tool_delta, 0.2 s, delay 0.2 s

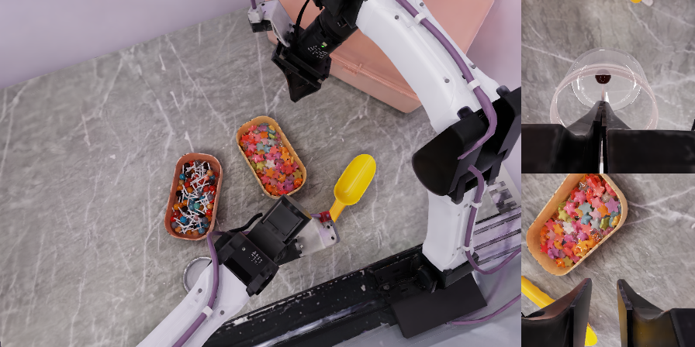R 56 588 308, -54 83 -15, 22 31 93, 25. L 11 700 18, 32 94 14, 35 1 -94, 2. Camera 752, -1 97 24, 100 1 0

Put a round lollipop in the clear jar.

R500500500500500500499 L494502507498497499498
